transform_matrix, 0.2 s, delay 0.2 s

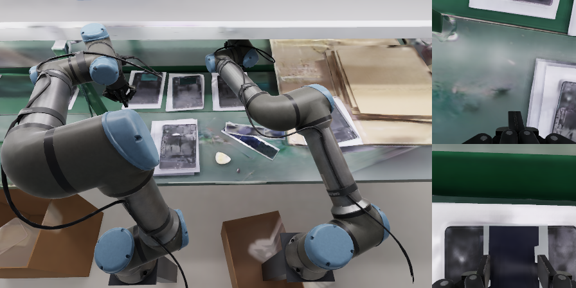R 895 -84 30, 17 1 -98, 4 -100 0, 51. L 548 374 207, 0 0 -100, 16 -99 0, 1. Camera -115 15 941, 53 0 -85, -2 -100 -1
right matrix: 0.984 0.040 0.174 0.895 0.040 -0.999 0.006 -0.084 0.174 0.001 -0.985 0.030; gripper: 0.051
left matrix: 0.987 0.160 -0.002 0.548 0.160 -0.987 0.003 0.374 -0.001 -0.003 -1.000 0.207; gripper: 0.001

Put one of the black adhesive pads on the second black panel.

right matrix: 0.984 0.040 0.173 0.899 0.040 -0.999 0.006 -0.082 0.173 0.001 -0.985 0.019; gripper: 0.011
left matrix: 0.987 0.160 -0.002 0.548 0.160 -0.987 0.003 0.374 -0.002 -0.003 -1.000 0.207; gripper: 0.000
